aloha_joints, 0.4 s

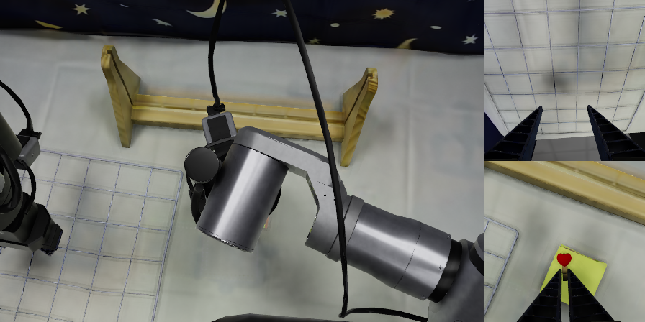R joints -56 -13 60 -81 -32 80 -38, 381 44 26, 31 12 -94, 34 -94 0, 11. L joints -27 71 -34 -113 70 88 54, 263 320 89, -8 1 -100, -11 -99 0, 65. Camera 137 14 876, 33 2 -94, 7 -100 0
[-0.466, 1.231, -0.589, -1.970, 1.220, 1.530, 0.950, 0.63, -0.975, -0.221, 1.046, -1.407, -0.552, 1.388, -0.670, 0.10]

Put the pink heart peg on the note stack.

[-0.466, 1.231, -0.589, -1.970, 1.220, 1.530, 0.950, 0.64, -0.984, -0.226, 1.051, -1.407, -0.557, 1.385, -0.668, 0.20]
